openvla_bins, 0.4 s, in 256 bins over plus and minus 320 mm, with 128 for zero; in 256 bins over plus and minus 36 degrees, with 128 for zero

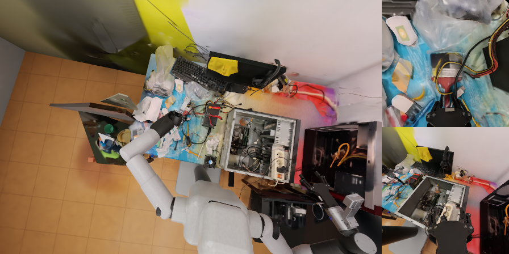R 581 239 680, -15 -74 65, 99 -17 3, 70. L -65 -77 1099, 8 -8 99, 90 44 -4, 25. Camera 1111, 0 -10 -100

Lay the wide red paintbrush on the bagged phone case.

128 128 128 128 128 128 255 129 125 128 127 127 128 89
